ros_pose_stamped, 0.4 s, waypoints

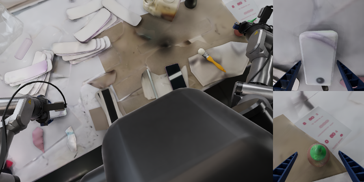R 304 -744 73, 50 -51 -70, -71 -71 0, 100. L 379 361 24, 0 0 -100, -97 26 0, 84. Camera 138 -11 905, 15 -8 -99, -46 -89 0
right_pose: {position: {x: 0.3039, y: -0.7443, z: 0.0732}, orientation: {x: 0.852, y: -0.353, z: 0.356, w: 0.149}}
right_gripper: {position: 0.1004}
left_pose: {position: {x: 0.3787, y: 0.3614, z: 0.0241}, orientation: {x: -0.609, y: 0.793, z: 0.000, w: 0.000}}
left_gripper: {position: 0.0841}

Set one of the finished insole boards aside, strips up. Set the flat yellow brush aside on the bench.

right_pose: {position: {x: 0.2827, y: -0.7207, z: 0.1015}, orientation: {x: 0.859, y: -0.347, z: 0.348, w: 0.145}}
right_gripper: {position: 0.1005}
left_pose: {position: {x: 0.3702, y: 0.3468, z: 0.0580}, orientation: {x: -0.574, y: 0.819, z: 0.002, w: -0.001}}
left_gripper: {position: 0.0951}
